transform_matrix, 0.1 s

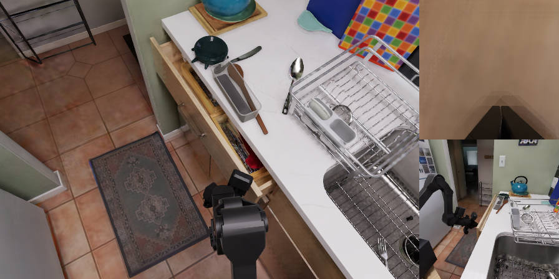R 233 359 158, 68 55 -48, 43 24 87, 0. Camera -9 150 982, 25 42 -87, 87 -50 1
matrix: -0.592 0.428 0.683 0.233 0.802 0.239 0.547 0.359 0.071 0.872 -0.485 0.158; gripper: 0.000

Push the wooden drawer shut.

matrix: -0.589 0.379 0.713 0.247 0.807 0.242 0.538 0.358 0.031 0.893 -0.449 0.158
